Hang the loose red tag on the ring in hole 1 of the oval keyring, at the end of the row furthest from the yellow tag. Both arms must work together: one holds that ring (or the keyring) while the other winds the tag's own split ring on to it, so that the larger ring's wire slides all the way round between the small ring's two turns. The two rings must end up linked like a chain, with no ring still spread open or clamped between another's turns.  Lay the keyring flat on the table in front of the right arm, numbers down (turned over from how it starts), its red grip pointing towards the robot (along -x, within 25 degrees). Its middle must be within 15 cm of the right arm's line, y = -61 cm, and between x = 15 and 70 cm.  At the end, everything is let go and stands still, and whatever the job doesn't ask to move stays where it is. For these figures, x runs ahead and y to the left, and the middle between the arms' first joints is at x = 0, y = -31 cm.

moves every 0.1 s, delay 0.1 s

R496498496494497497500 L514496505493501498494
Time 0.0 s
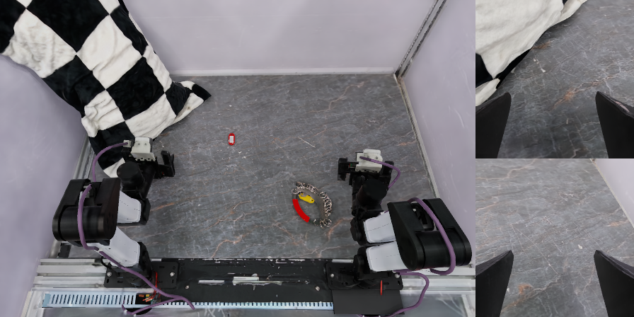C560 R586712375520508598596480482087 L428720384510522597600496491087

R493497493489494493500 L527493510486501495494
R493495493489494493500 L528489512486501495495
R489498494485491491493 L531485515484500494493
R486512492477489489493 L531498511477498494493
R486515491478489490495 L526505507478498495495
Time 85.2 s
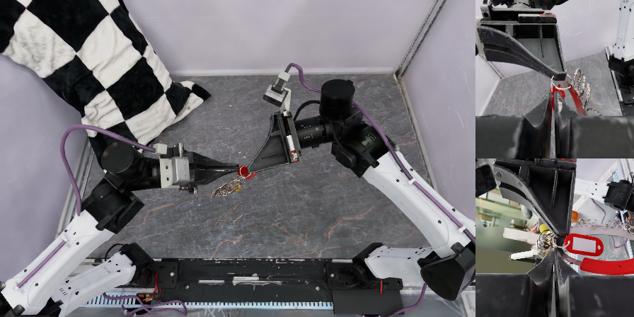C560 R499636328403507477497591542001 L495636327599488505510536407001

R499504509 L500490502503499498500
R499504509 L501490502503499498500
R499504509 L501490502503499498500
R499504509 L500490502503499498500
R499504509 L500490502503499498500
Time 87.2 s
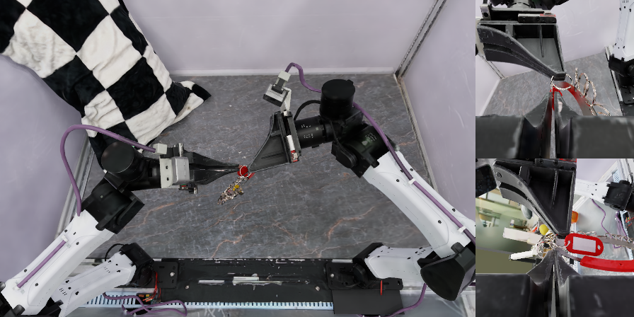C560 R499636328403507477497591542001 L495636327599488505510536407001

R499504509 L501491502503499498500
R499504509 L501491502503499498500
R499504509 L501490502503499498500
R499504509 L501490502503499498500
R499504509 L500490502503499498500
R499504509 L500490502503499498500
R499504509 L500490502503499498500
R499504509 L501490502503499498500
R499504509 L501490502503499498500
R499504508 L500490502503499498500
R499504509 L500490502503499498500
R499504509 L500490502503499498500
R499504508 L501491502503499498500
R499504508 L501490502503499498500
R499504508 L500490502503499498500
R499504508 L500490502503499498500
R499504508 L500490502503499498500
R499504508 L501491502503499498500
R499504508 L501491502503499498500
R499504508 L501490502503499498500
R499504508 L500490502503499498500
R499504508 L500490502503499498500
R499504508 L500490502503499498500
R499504508 L501491502503499498500
R499504508 L501491502503499498500
R499504508 L500490502503499498500
R499504508 L500490502503499498500
R499504508 L501490502503499498500
R499504508 L501490502503499498500
R499504508 L500490502503499498500
R499504508 L500490502503499498500
R499504508 L500490502503499498500
R499504508 L501490502503499498500
R499504508 L501490502503499498500
R499504508 L500490502503499498500
R499504508 L500490502503499498500
R499504508 L500490502503499498500
R499504508 L501491502503499498500
R499504508 L501490502503499498500
R499507509499502499500 L501495503503498500500
R499510510499503498500 L501499504504497502500
R499514511500504497500 L501503505504497505500
R500518512501505495500 L501507507505496507500
R500522513501506494500 L501511508504496508500
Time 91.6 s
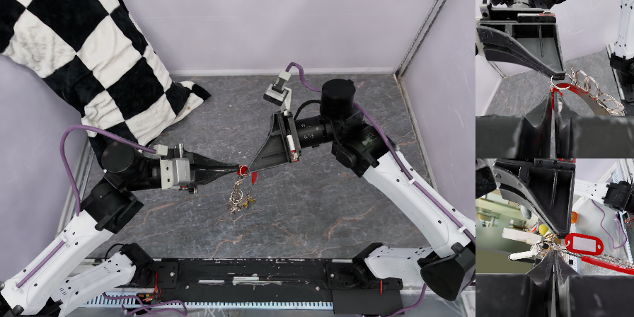C560 R499636328403507478496590543001 L495636327599489506510538408001

R500525513500508493500 L501513508504496509500
R500526515499509492500 L501513508504495509500
R499529509498507491499 L500503515508493507500
R500532502496503490500 L499494522513489504500
R500535493494499489500 L498487533517484503500
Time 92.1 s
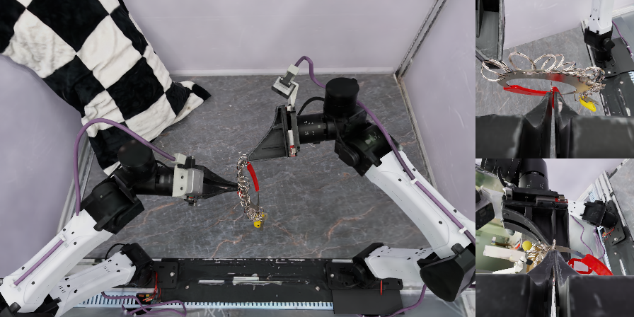C560 R499638336401510493505586551001 L496649322600507497495530405001

R501538488492497488500 L498486537519483503500
R502540486491496488500 L499485540520481503500
R502541485490496487500 L498486544521480504500
R501543484490496487500 L498488546521480505500
R501544483489497486500 L497487547521479505500
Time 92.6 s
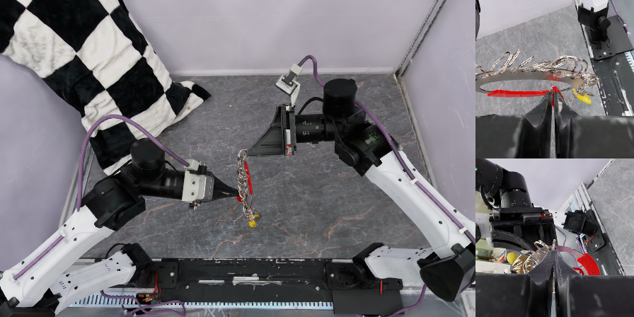C560 R499642341401516504515582555001 L496655321598520497491530405001

R501544482489496487500 L497486548521480505500
R501542480488495487500 L498485546521481504500
R500539476488493489500 L498481545521482501500
R499537474488492490500 L498479544522482500500
R498537474488492490500 L499478545522482500500
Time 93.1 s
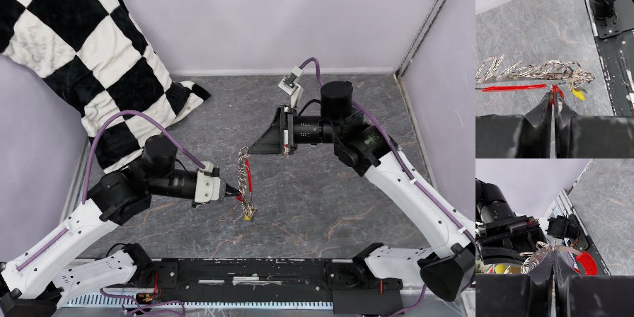C560 R500647345403522513526580554001 L496660324595532500490531405001

R498537473488491490500 L500477547522482501500
R498534470488490491500 L501475547521482500500
R497532468487488491500 L502474546521483499500
R497531466487488492500 L501473545520484497500
R498530466486487493500 L500471544520484496500
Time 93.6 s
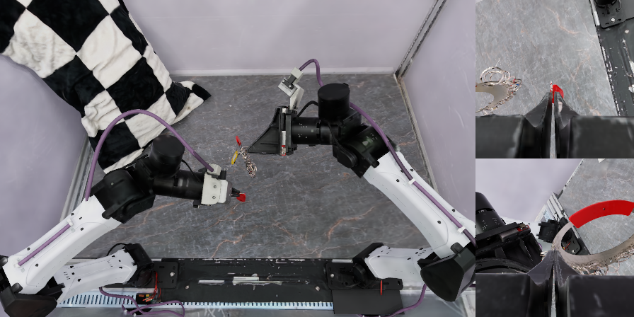C560 R500650347405526519532578553001 L496663324592539502488532406001

R497528466487487494500 L500470544520484495500
R498527466487487494500 L500470544520484494500
R499525468487487494500 L500469544520484494500
R501517474489489496500 L501471541519485494500
R502509481492491498500 L501475536516486495500
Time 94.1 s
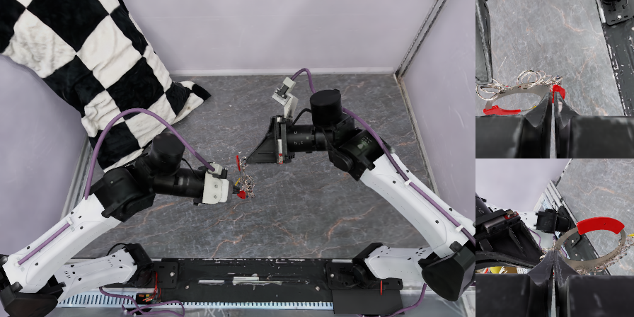C560 R499655343406532513534579550001 L496661327592539506490537408001

R501505486494493499500 L500482530513488496500
R500503490496495500500 L500487523509490497500
R499501493497497501500 L500490519507492497500
R499501493497497501500 L500490519507492497500
R499501493497497501500 L500490518507492497500
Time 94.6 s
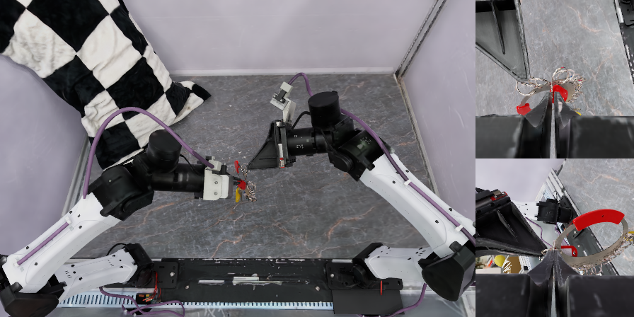C560 R499657340406534509533580549001 L496658330592537511494543410001

R499501493497497500500 L500490518507492497500
R500501493496497500500 L500490517507493497500
R500501493496497500500 L500490516506493497500
R500501492496497500500 L500491515506494497500
R499502491496496500500 L500491514505494497500
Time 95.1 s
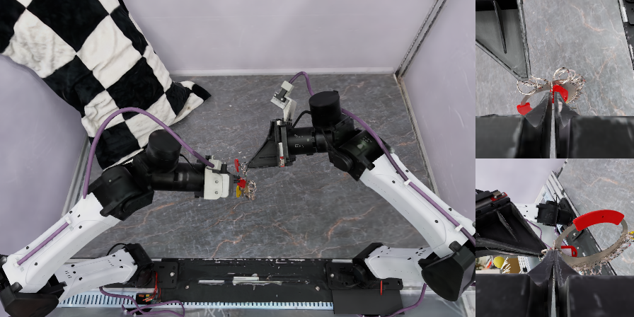C560 R499657341406533510533580550001 L496658331592536513495544410001

R499502490496496499500 L500492512505495497500
R499503490495496499500 L500493511504495497500
R499503489495496499500 L500493511504495498500
R499503489495496499500 L500493511504496498500
R499503489495496499500 L500493511504496497500
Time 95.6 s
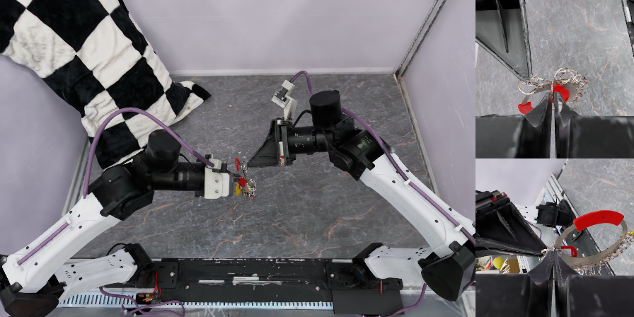C560 R500656342406532510533580550001 L496658332592536514496545411001

R499503489495496499500 L500493511504496497500
R499503489495496499500 L500493511504496497500
R499503489495496499500 L501493511504496498500
R499503489495496499500 L501493510504496498500
R499503489495496499500 L500493510504496498500
R499503489495496499500 L500493510504496498500
R499503489495496499500 L501496507504496498500
R499503489495496499500 L501498503504496498500
R499503489495496499500 L500500500504496498500
R499503489495496499500 L500502497504496498500
R499503489495496499500 L498503495502497498500
R499503490495496499500 L496504494501498498500
R500504492496497499500 L492504496
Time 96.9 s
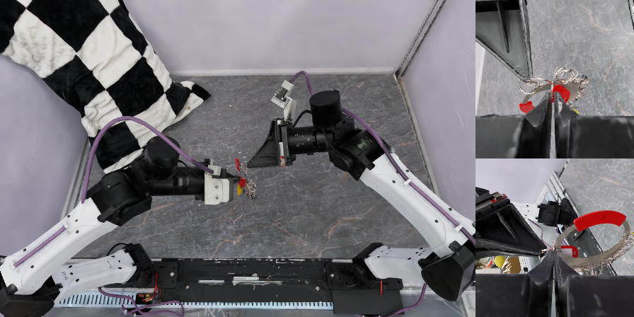C560 R499656341406532509532581550001 L496657331592534518499549413001

R500503493497498499500 L489504497
R500500495 L486505498
R500497502 L486510494496500503500
R500495517507507501500 L489520483492506506500
R501495525509510501500 L491526475489510507500
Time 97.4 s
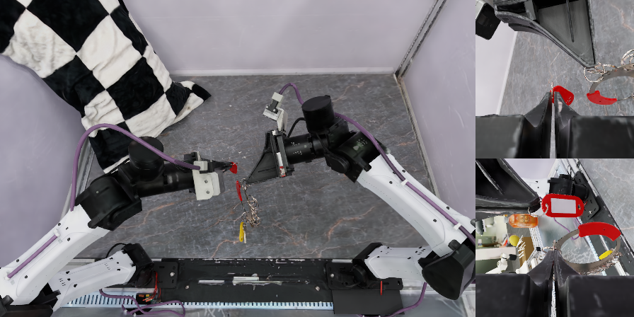C560 R499658332406534494528586543001 L492651336592525531512557418001

R501495524509510501500 L491527472488511507500
R501495523509509501500 L492528469487513508500
R500496519508508501500 L493531466486514508500
R500497512506505500500 L494533465485515509500
R500498507504503500500 L496532464484515508500
